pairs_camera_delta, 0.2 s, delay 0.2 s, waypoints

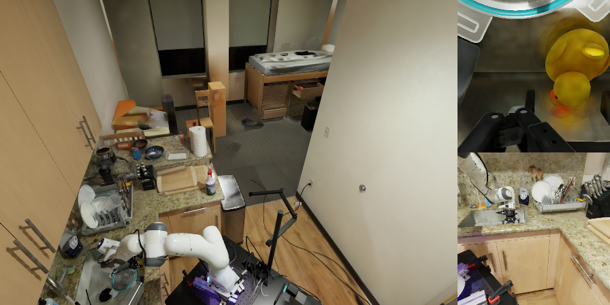R -616 771 1549, 49 63 61, -25 -57 78, 65. Camera 1614, 0 -81 -59

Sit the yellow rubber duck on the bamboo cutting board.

position x=+8 y=+15 z=+21 rotation rx=+0.3 ry=-0.5 rz=-0.3 grip=-1
